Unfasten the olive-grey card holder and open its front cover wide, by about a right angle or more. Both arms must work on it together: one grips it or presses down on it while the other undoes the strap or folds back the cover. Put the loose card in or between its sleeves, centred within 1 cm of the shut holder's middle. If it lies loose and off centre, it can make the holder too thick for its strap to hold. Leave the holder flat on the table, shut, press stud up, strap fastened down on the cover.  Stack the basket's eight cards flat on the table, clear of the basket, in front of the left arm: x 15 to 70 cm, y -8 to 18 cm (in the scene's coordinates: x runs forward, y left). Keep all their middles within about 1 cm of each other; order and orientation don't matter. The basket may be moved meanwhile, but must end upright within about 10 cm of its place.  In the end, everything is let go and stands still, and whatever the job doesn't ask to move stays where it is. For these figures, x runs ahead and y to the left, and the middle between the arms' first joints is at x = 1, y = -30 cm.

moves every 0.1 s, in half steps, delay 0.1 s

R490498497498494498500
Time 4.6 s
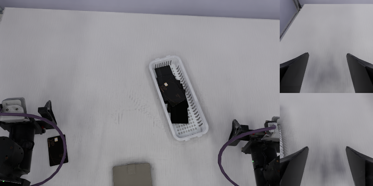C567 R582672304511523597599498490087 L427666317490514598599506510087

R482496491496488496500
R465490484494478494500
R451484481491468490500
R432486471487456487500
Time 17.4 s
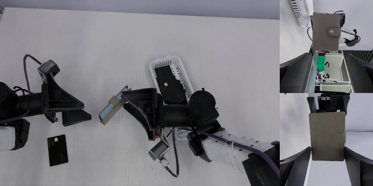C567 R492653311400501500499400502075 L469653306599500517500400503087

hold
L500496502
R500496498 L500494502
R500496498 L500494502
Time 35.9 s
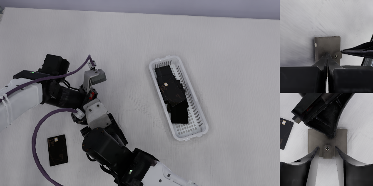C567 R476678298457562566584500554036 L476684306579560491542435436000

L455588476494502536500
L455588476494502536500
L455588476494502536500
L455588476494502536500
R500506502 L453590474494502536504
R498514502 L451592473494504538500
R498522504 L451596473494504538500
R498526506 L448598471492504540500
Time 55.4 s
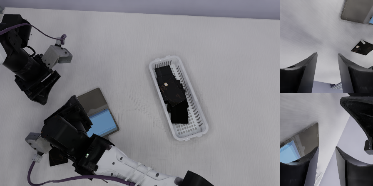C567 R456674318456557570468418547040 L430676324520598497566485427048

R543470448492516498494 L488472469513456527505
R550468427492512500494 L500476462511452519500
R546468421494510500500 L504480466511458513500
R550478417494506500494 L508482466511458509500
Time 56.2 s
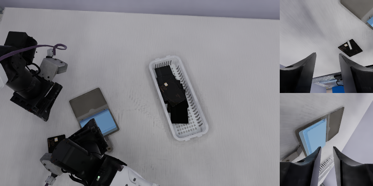C567 R469677301465568564465427558028 L431675311507600501588495454053

R578478462507506510500 L516488463510458507500
R579474470509506512500 L516490459510458507500
R577474478509506514500 L516490459510458507500
R581478480509506512500 L514490461510458507500
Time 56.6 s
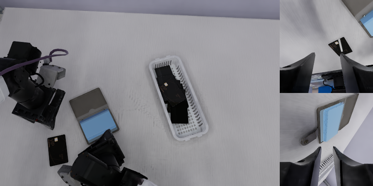C567 R481679294466569564464428559028 L435675303506600502595495469058

R556478489509506510500 L518490457510454507505
R530476498507504510500 L519492449510448507505
R508476502507502510500 L514492463508458508500
R508482500506502508500 L512492465508458506500
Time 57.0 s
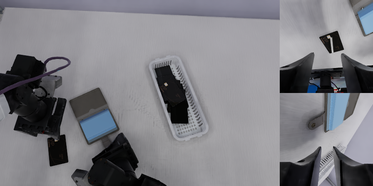C567 R489678292465568565466426559028 L439675295504600503599496488062

R510484499506502506500 L511496471508460508500
R510484497504502506500 L510500461506462508500
R508486500504502504500 L507496474508470508500
R504486502 L503494482510474507506
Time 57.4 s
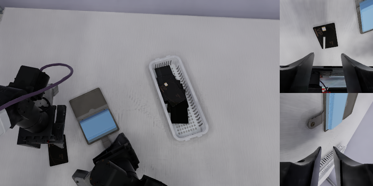C567 R489677292464566566468425558028 L442675288503600503600497505062

R502494502 L499496486510474507506
R506502500 L499498484508476508500
R506504500 L499496486508480508500
R504502500 L499496488508480508500
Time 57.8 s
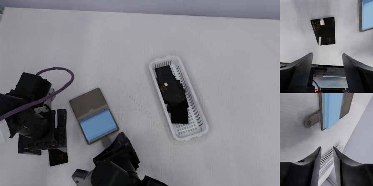C567 R489676292463565567469424557028 L443675285502600503599497513068

L499496488508482508500
L497498486508482508500
L495498490508484508500
L494498496508488508500
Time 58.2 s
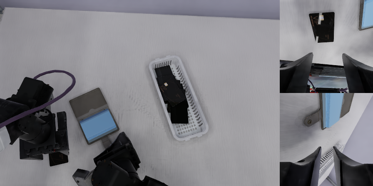C567 R490676292464565567469424557028 L445675282502600504598498520068

L492496502508492508500
L490498503506494508500
L490498503506496508500
L490498503506496508500
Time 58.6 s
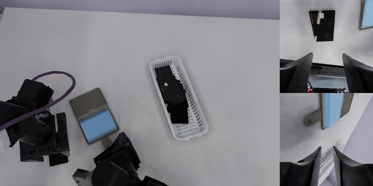C567 R490676292464565567469424557028 L445675282501600504597498522068

L490498503506496506500
L494498502506498504500
L496498502
hold
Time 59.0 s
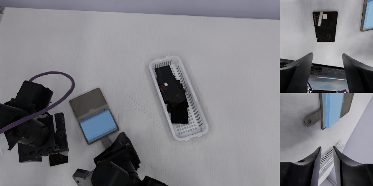C567 R490676292464565567469424557028 L444674282499600507597500524068

hold
hold
hold
L495522514
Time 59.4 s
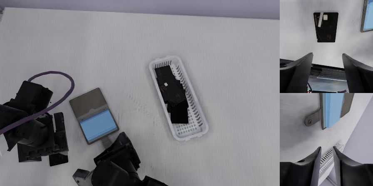C567 R490676292464565567469424557028 L444674282498600508597500524068

L489542529
L489542529
L487552529496504498506
L487548527498504496506
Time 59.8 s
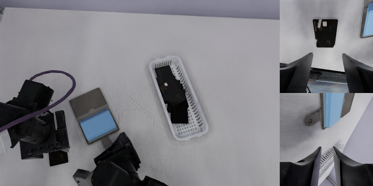C567 R490676292464565567468424557028 L443678285498600508597500525068

L489548525498506496505
L493546516498504496500
L499542510498506496500
L500536506498504496500
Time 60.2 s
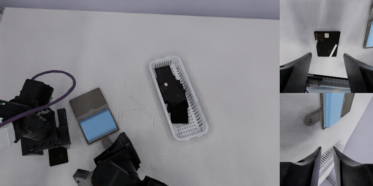C567 R490676292464565567468424557028 L442684288498600509597500524073

L500530506
L498528504
L498528502
L498530498494502496500
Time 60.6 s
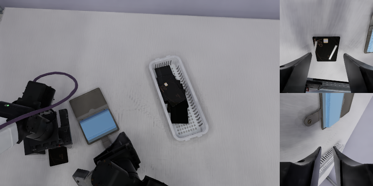C567 R490676292464565567469424557028 L442687289498599510597499524073

L498532498494504498500
L498526498494504498500
L498520498496502498500
L500516498496502496500
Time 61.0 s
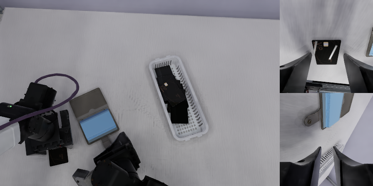C567 R490676292464565567469424557028 L442689289498600510597499524073

L500516498496502496500
L500516498496502496494
L500516498496502496494
L500516498496502496492
L502516498496502496500
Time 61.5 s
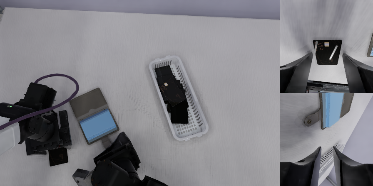C567 R490676292464565567469424557028 L441689289497600509597500523068

L502516498496502496500
L502516498496502496500
L502516498496502496500
L502516498496502496500
L502516498496502496494
L502516498496502496494
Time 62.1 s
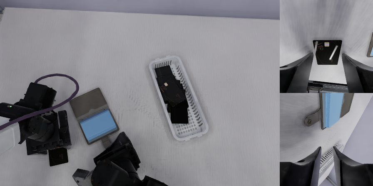C567 R490676292464565567469424557028 L441689289497600510597500523065

L502516498496502496491
L502516498496502496494
L502516498496502496500
L502516498496502496500
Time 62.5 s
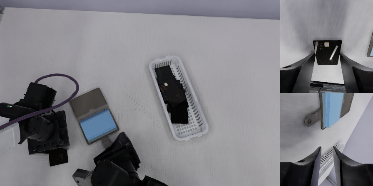C567 R490676292464565567469424557028 L441689289498599510597500523057

L502516498496502496500
L502516498496502496500
L502516498496500496494
L502516498496500496494
L502516498496500496491
L502516496494500496493
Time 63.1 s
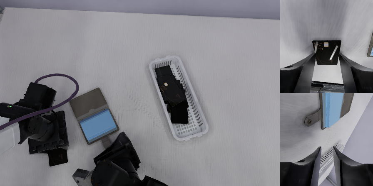C567 R490676292464565567469424557028 L441689289498599510597500523053

L502516496494500496494
L502516498496502496494
L502516496496502496504
L502516496496502496500
L502516498496500496500
L502516498494500496500
L502516496494500496500
L502516498496502496500
L502516498496502496500
L502516496494500496500
L502516496496500496500
L502516496496500496500
L502492498494506494500
L502470498494512494500
L504448498494516494500
L504428498496518496500
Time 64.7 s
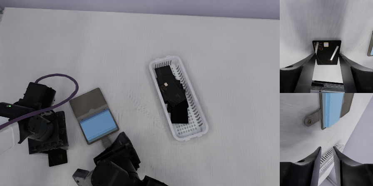C567 R490676292464565567469424557028 L441688289498600509598500521053

L506422502498520496500
L508420502498520496500
L515436509496532494500
L523450517494542494500
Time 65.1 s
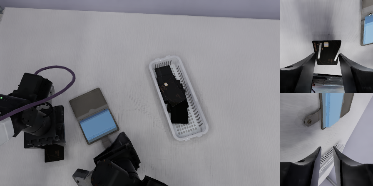C567 R490676292464565567469424557028 L442679291500600510599499514053

L535468524492552494500
L542484530490558495500
L544496532488560495500
L544496534490560495500
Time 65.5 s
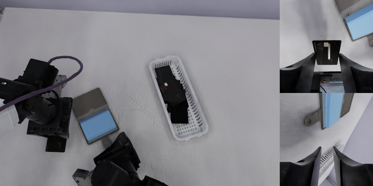C567 R490676292464565567469424557028 L446675297504600509600497492053

L544494538492560494500
L546492540492560494500
L544494538492560494500
L544494536490560495500
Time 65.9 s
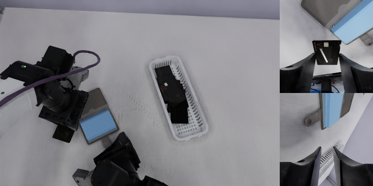C567 R490676292464565567469424557028 L453675304507600507594496467053

L542496534490560495500
L544494534490560495500
L544496532490560493500
L544496530488560495500
